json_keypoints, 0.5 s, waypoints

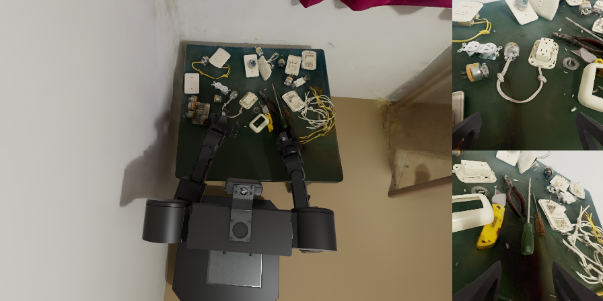R 432 -216 83, 91 9 -41, 27 -87 41, 50. L 480 59 99, 79 -29 -54, -35 -94 0, 94. Camera -12 46 1195, 30 1 -96, 7 -100 1
{"right": {"points": [323.4, -226.1, 132.4, 422.8, -185.2, 68.6, 441.5, -246.1, 96.9]}, "left": {"points": [385.7, 94.1, 163.8, 460.6, 6.0, 98.7, 500.3, 112.4, 99.2]}}

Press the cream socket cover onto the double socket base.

{"right": {"points": [317.7, -222.8, 131.6, 414.3, -188.5, 63.1, 434.4, -232.2, 92.8]}, "left": {"points": [411.3, 45.7, 171.8, 470.6, -49.0, 102.2, 521.9, 46.7, 100.2]}}
